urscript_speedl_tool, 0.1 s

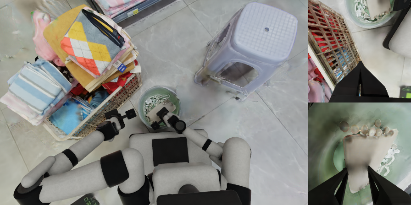R 56 1176 178, -18 96 22, -64 -28 72, 46. L -190 949 127, 2 96 26, 38 23 -90, 0. Camera 1249, 0 98 22, 100 0 0

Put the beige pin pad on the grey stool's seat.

speedl(in_tool([-0.005, 0.012, -0.027, -0.16, 0.01, 0.01]), a=5) # right
rq_move(160) # right
speedl(in_tool([0.000, 0.000, 0.000, 0.00, 0.00, 0.00]), a=5) # left
rq_move(254) # left
